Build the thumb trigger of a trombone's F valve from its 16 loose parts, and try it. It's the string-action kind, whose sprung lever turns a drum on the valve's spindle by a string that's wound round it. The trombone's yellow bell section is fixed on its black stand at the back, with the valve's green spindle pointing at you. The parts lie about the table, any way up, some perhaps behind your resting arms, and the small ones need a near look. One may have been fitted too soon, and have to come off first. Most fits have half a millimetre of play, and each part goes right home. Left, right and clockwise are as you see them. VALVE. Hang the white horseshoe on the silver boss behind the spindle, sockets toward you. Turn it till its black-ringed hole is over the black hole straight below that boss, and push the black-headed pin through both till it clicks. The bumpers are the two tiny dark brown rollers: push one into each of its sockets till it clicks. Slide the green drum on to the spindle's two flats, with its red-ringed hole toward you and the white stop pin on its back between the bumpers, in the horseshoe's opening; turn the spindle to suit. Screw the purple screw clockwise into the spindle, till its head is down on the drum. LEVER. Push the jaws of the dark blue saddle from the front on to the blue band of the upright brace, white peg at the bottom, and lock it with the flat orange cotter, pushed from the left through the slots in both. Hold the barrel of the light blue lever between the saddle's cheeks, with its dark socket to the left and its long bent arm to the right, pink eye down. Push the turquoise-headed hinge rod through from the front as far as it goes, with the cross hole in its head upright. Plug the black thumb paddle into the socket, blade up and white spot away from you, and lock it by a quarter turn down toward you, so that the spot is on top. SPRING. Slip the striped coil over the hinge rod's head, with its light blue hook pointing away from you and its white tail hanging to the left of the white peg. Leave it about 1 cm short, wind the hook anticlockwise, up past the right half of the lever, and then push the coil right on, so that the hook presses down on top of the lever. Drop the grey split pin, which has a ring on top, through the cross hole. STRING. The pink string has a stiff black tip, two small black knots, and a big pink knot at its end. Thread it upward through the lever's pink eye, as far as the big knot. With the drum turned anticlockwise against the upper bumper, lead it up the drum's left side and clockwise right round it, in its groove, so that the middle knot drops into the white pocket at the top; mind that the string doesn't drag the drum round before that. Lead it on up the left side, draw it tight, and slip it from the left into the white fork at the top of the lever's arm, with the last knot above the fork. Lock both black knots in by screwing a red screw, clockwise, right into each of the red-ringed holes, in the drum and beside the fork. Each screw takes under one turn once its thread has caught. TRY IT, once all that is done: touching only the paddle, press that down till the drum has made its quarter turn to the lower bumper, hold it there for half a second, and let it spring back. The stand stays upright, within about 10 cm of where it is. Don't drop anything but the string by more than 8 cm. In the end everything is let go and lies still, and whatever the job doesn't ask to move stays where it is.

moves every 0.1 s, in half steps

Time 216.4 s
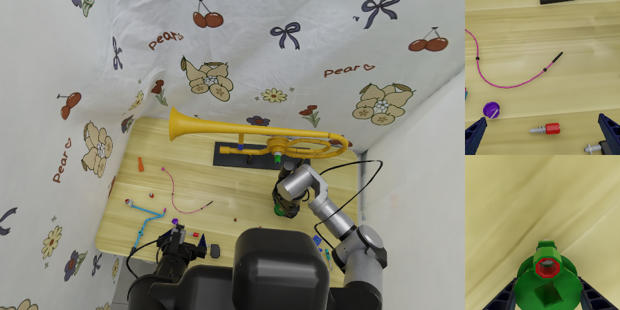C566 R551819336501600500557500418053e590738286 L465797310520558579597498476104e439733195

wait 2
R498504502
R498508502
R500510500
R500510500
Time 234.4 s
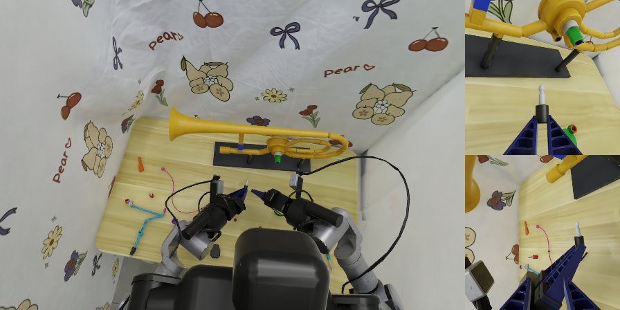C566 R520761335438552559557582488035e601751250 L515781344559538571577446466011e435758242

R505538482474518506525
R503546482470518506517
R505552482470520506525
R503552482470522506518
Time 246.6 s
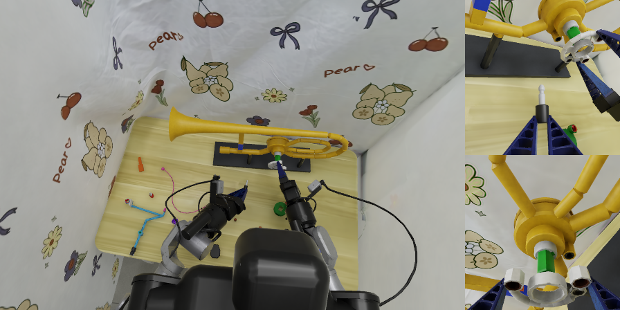C566 R547777367481510598536593498073e585759235 L515781344559538571577446466011e435758242

R501502510
R501502508
R500500506
R500500506
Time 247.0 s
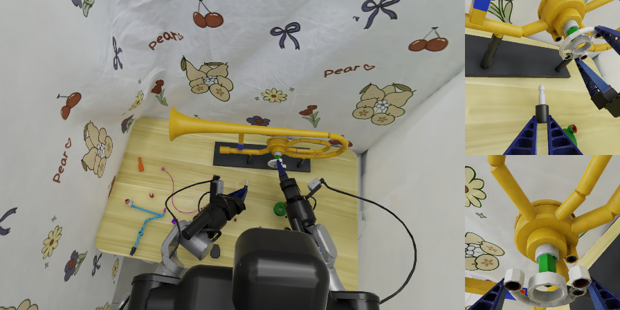C566 R547777368481509598535594498073e584759237 L515781344559538571577446466011e435758242

R502502506
R503504510
R503504512
R503502508
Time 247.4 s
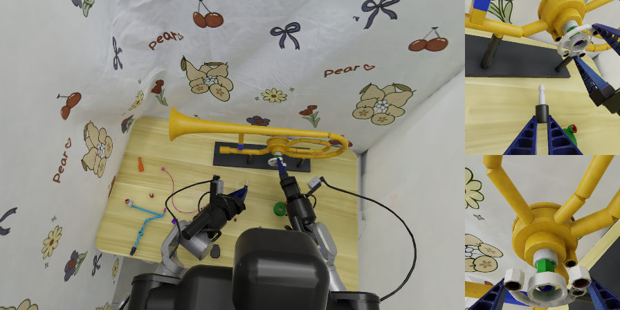C566 R547777370481509598535593498073e584759238 L515781344559538571577446466011e435758242

R501500508
R501500512
R501502510
R503502510
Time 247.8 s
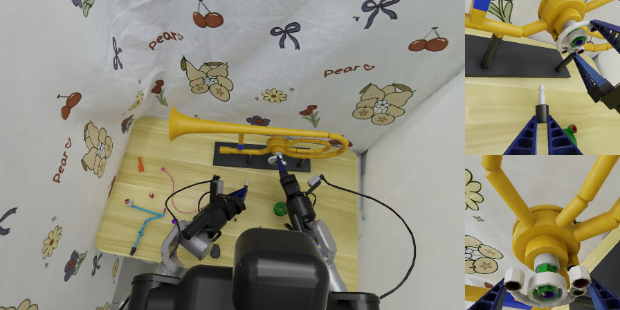C566 R547777372481509598535594498073e584759240 L515781344559538571577446466011e435758242

R503502510
R503500508
R503502508
R503502512
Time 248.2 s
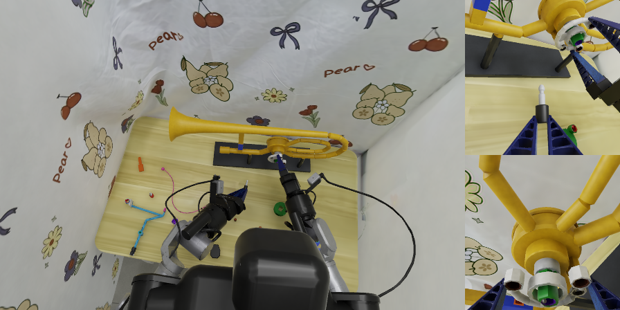C566 R547777373481509598535594498073e585759242 L515781344559538571577446466011e435758242

R503502510
R503502508
R500502504
hold
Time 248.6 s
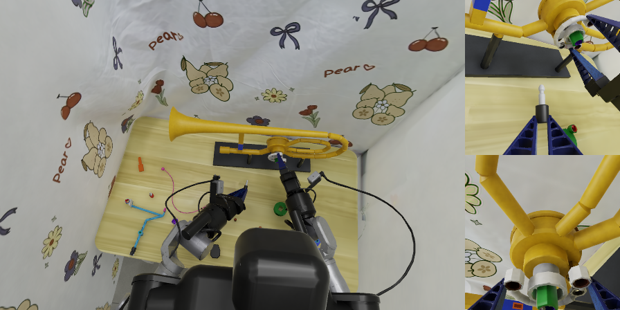C566 R547777375481509598535593498073e585759243 L515781344559538571577446466011e435758242

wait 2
R500500504
R500498506500500502490
R501500508
R503500510
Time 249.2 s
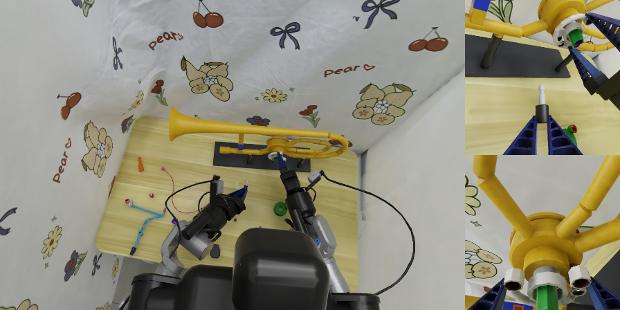C566 R547777376481509598535594498073e584759244 L515781344559538571577446466011e435758242

R501500508
R501500508
R501500508
R503500508
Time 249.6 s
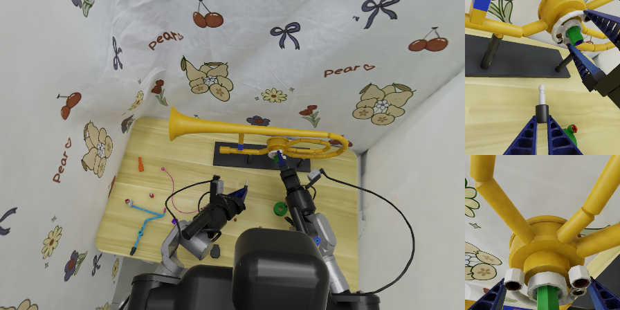C566 R547777377481509598535594498073e584759246 L515781344559538571577446466011e435758242

R502500506
R500500506
R500500506
R500500500
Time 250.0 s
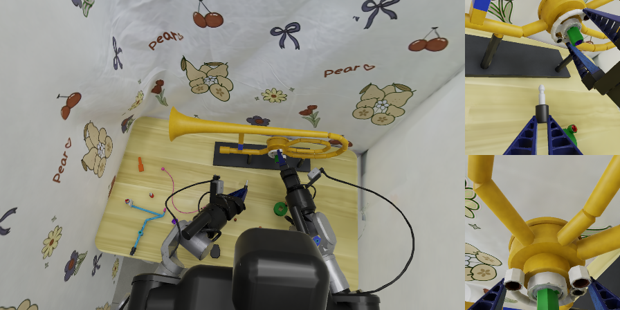C566 R547777378481509598535594498073e584758246 L515781344559538571577446466011e436758242

hold
R500500498
hold
L517504513493498484490
L536506526486498471490
L540508534486498467490
L538508536486498465490
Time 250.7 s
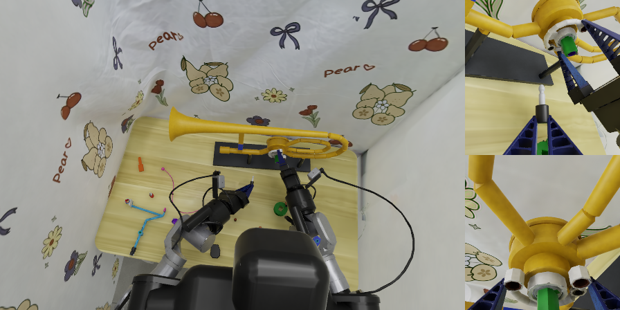C566 R547777378481509598534594498073e584759246 L522782349566531569563428473011e437759248

L540512532486498467490
L540510532486498469490
L542510529486500467490e492490565
L540512532486500467490e485482579
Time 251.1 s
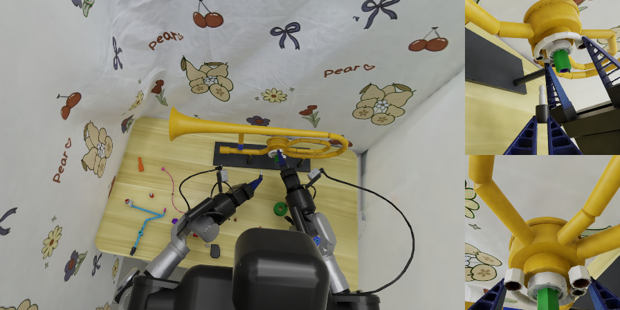C566 R547777378481509598535594498073e584759246 L531783356571520567542411482011e437757261

L540516530486500469490
L542514529488500469490
L540514526488500473490
L533512520493502480490e528472570
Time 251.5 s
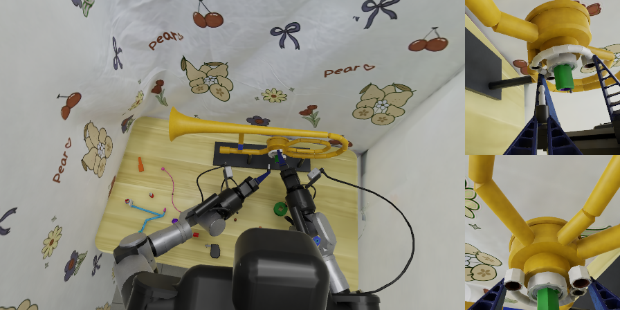C566 R547777378481509598535594498073e584759246 L538785362574509567519402493011e435749282

L529508514495502482490
L515506509497500490490
L512506507498500494490
L515504509495500490490
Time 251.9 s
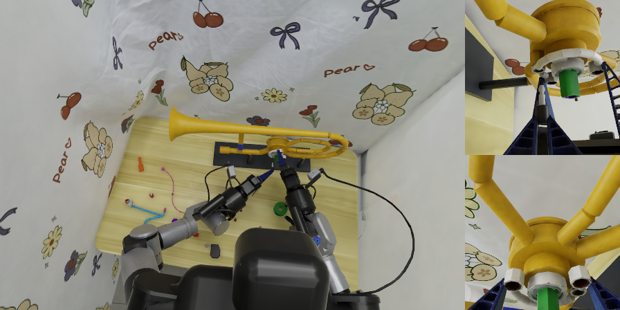C566 R547777378481509598535594498073e584759246 L542786365575505566510401496011e441748287

L517500509497500490490
L512502507497500492490
L510502505498500494490
L508502505498500494490
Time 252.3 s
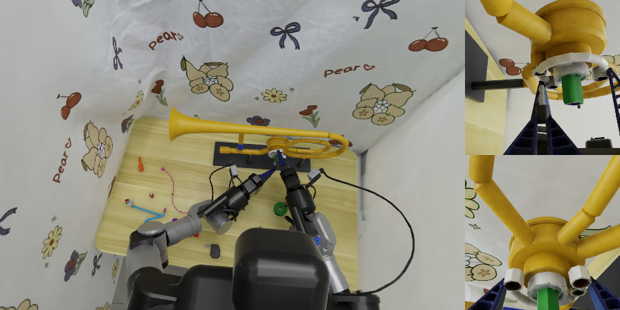C566 R547777378481509598535594498073e584759246 L544786366574502567504400499011e445747289

L510500505497500492490
L510502505498502494490
L508500501
hold
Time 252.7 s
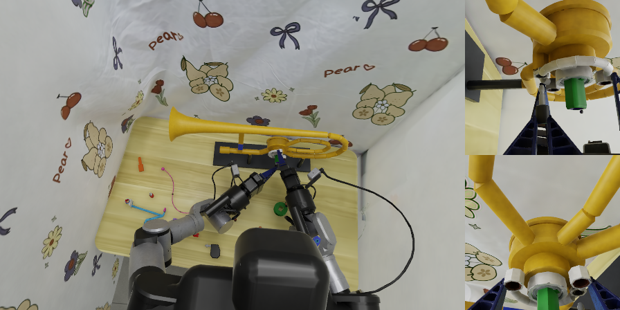C566 R547777378481509598535594498073e584759246 L545787367575501566500400500011e448747290

hold
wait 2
R500500502 L502500504498496500490
L501500510498492500490
L501500508498494498490
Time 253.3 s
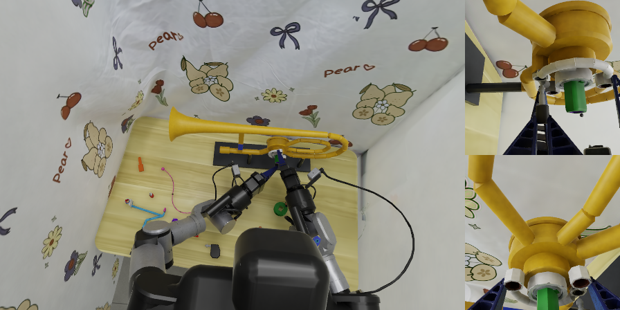C566 R547777378481509598535594498073e584759246 L546786368573501568500400501011e448748289

hold
L496502502
L496500502
hold
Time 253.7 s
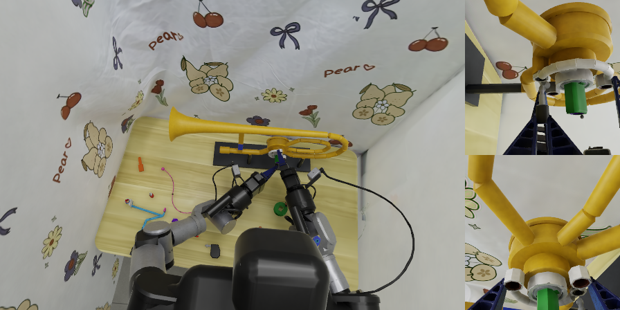C566 R547777378481509598535594498073e584759246 L546787368573501569500400501011e449748289

hold
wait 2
L500500504
L501500508500496500490
L503498508
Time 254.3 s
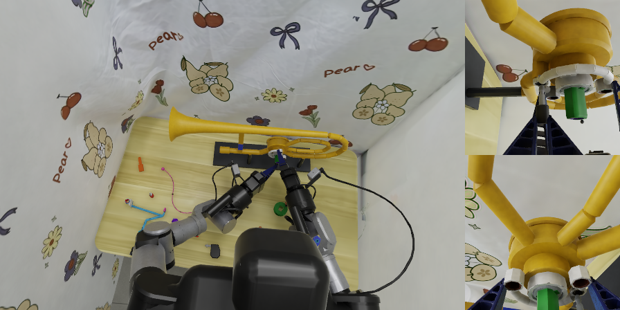C566 R547777378481509598535594498073e584759246 L545786369571501570500400501011e449748289

L502500504
L500502506
L502498504
L502498504
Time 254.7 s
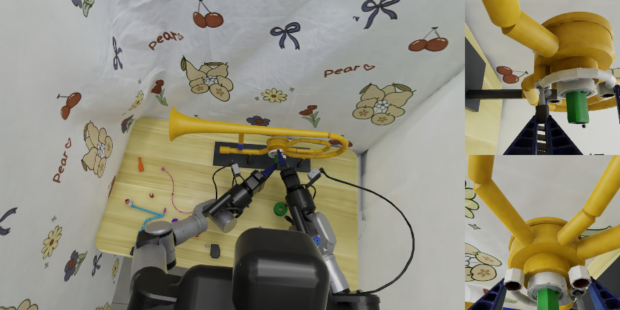C566 R547777378481509598535594498073e584759246 L545787370571501570500400502011e450748289

L502498506
L503498510
L501500510
L501500510
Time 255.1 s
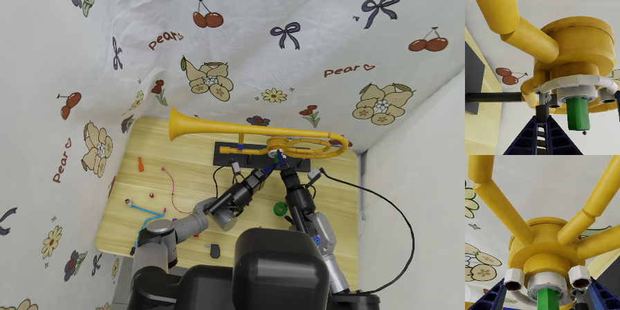C566 R547777378481509598535594498073e584759246 L546787372571501570500400502011e451747290

L501500510
L500500500
L500500500
hold
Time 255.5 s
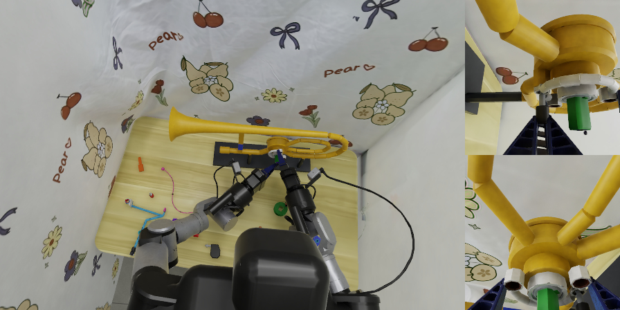C566 R547777378481509598534594498073e584759246 L546787372571501570500400502011e452747290

hold
hold
R500500500500500500514
R500500500500500500508
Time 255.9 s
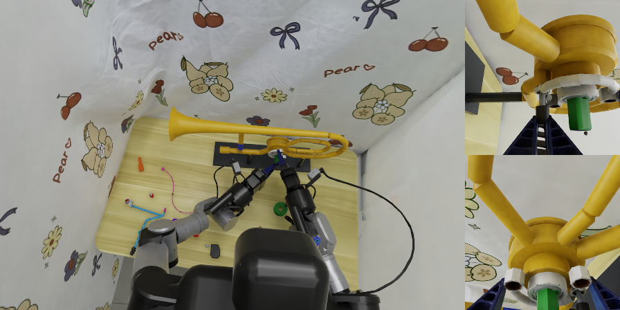C566 R547777378481509598534594498077e584759246 L546787372571501570500400502011e452747290

R500500500500500500505
hold
hold
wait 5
L498500500498506498490
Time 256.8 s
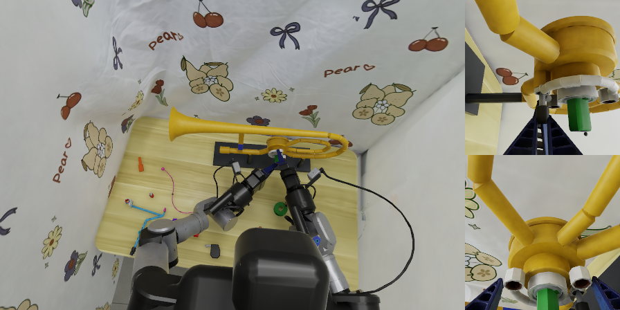C566 R547777378481509598534594498080e584759246 L546787372572501570499400502011e452747291

L496500502498510498490
L498500506502506502490
L501500510
L500500506
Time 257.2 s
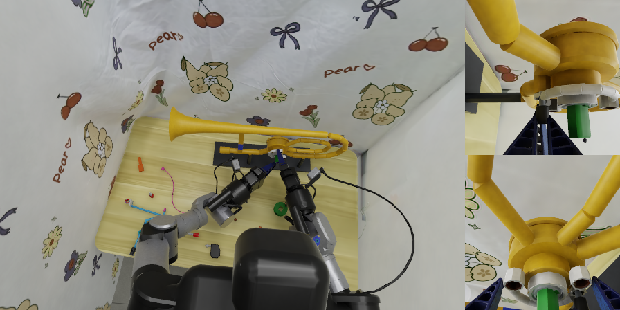C566 R547777378481509598534594498080e584759246 L546787373574501567499400503011e453745293

L500500506
L501500508
L499500508
L500500500
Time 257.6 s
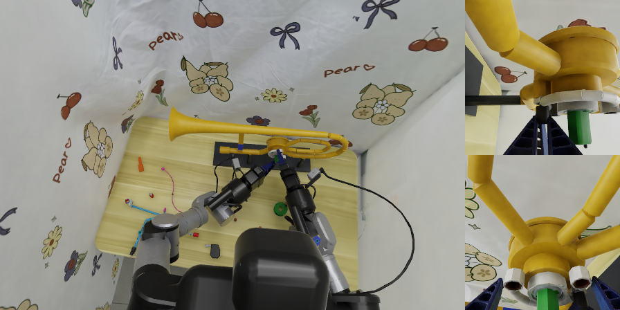C566 R547777378481509598534594498080e584759246 L546787374574501567499400502011e454745294

L500500500
hold
hold
hold
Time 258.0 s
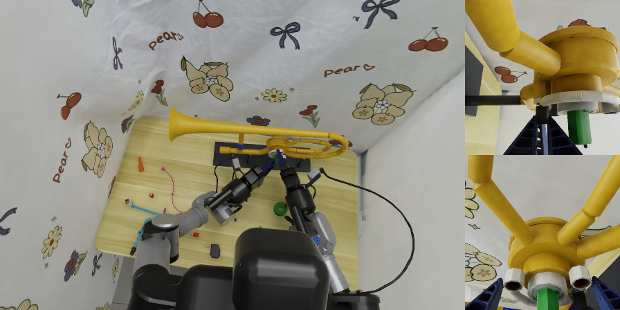C566 R547777378481509598534594498080e584759246 L546787374574501567499400502011e454745294

L500500500500500500514
L500500500500500500511
L500500500500500500508
hold
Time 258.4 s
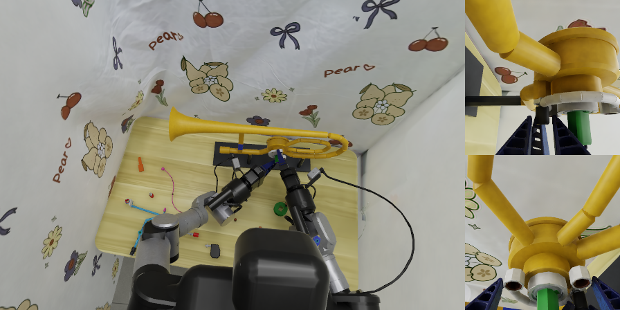C566 R547777378481509598534594498080e584759246 L546787374574501567499400502021e453745294

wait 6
L499500492
L499500488
L499502488
L499502490
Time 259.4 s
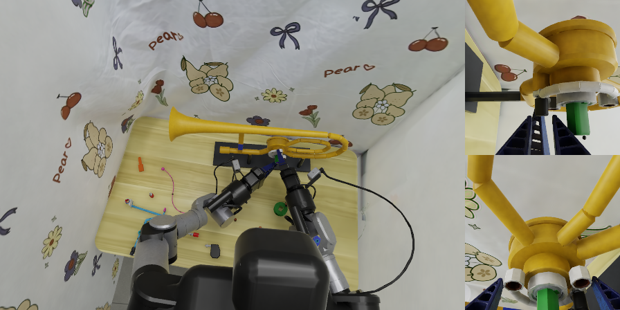C566 R547777378481509598534594498080e584759246 L546787372574501567499400502021e452745293

L500502494
L498500494
L495500490
L497500490
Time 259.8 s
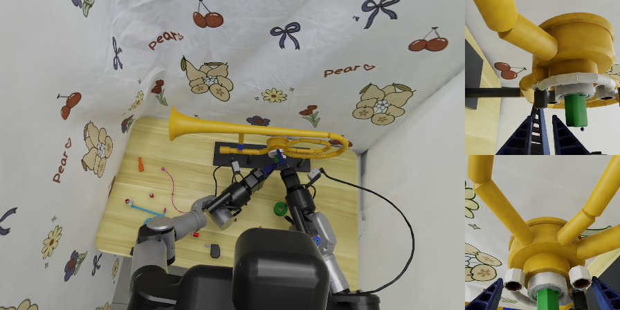C566 R547777378481509598534594498080e584759246 L546786371574501567499400502021e450746292

L500502496
hold
L498502500500500500479
L500500500500500500479
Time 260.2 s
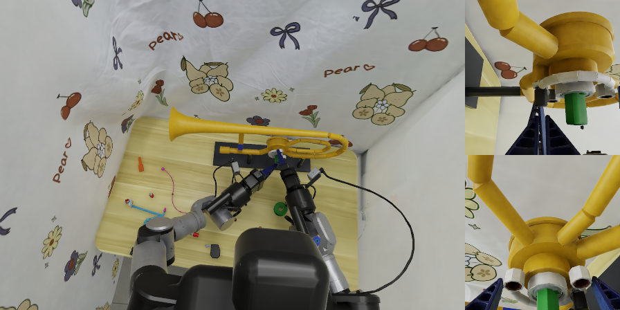C566 R547777378481509598534594498080e584759246 L545786370574501567499400502004e450746292

L500500500500500500492
hold
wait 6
L500500502
L500500504
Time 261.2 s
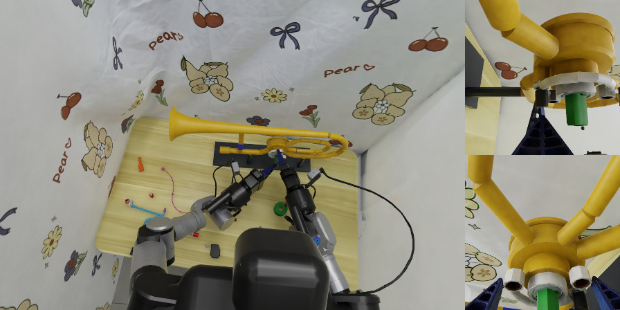C566 R547777378481509598534594498080e584759246 L545787371574501567499400503000e450746292

L502500506
L503500508
L503500508
L500500506
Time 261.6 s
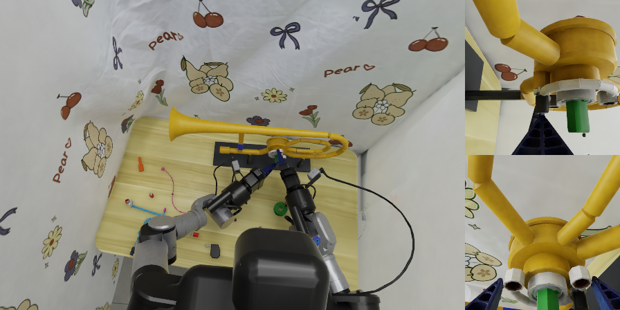C566 R547777378481509598534594498080e584759246 L546787372574501567499400503000e451746293

L500500504
hold
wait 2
L500498502
L500498504
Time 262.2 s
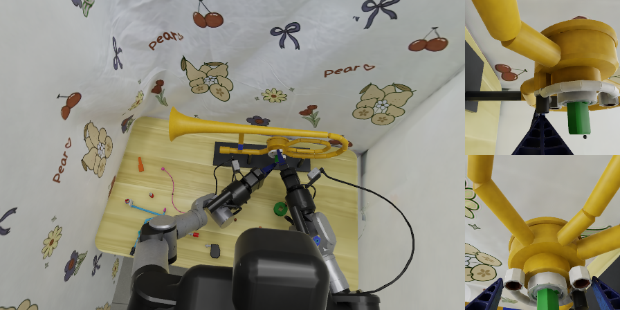C566 R547777378481509598534594498080e584759246 L546787372574501567499400503000e452745293

hold
hold
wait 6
R505498484 L481498485502500502500
R508496465 L462500466502502504500
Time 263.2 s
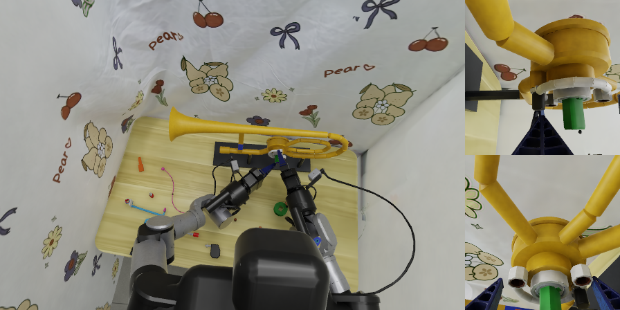C566 R548777376481509598534594498080e585758244 L543786370574501567500400501000e449745292

R509500457 L467514456505508514514
R507498457 L485516457513514523506
R504500474 L491518456516516527500
R499502492 L489522457514514527500
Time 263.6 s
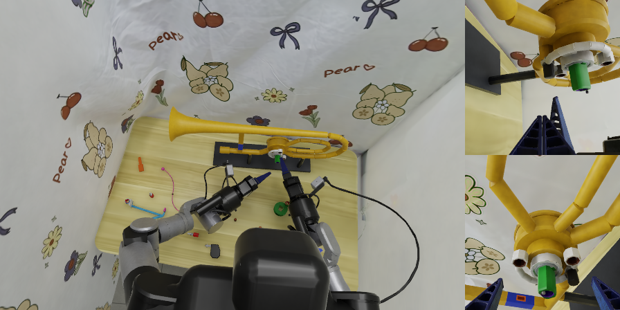C566 R549776370481509598534594498080e587758238 L539790362580508560517402490003e438744291

L491520454516516527505
L491518456516516527506
L489520459516516529506
L489518459516514527500
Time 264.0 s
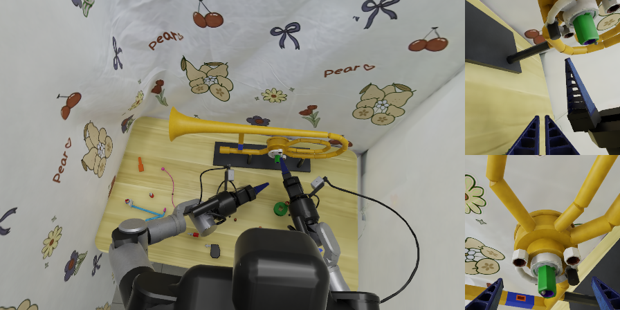C566 R549776370481509598534594498080e587758238 L537794353583518552536410474008e431742289

L489516461516514527500
L489518459514516527500
L487516461516514527505
L489516461516514527505
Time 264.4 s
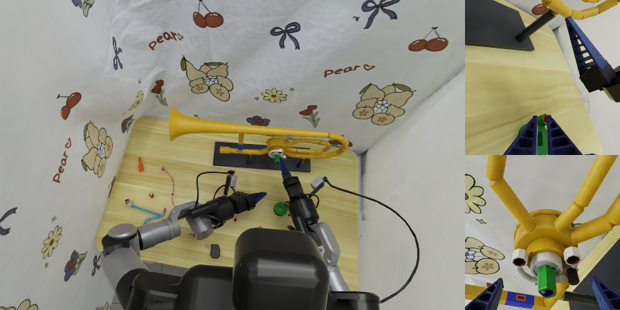C566 R549776370481509598534594498080e587758238 L535798345584530546550424459012e426742285

L489516459514514525505
L488514463516514527500
L487518461516514527500
L489514461516514525500
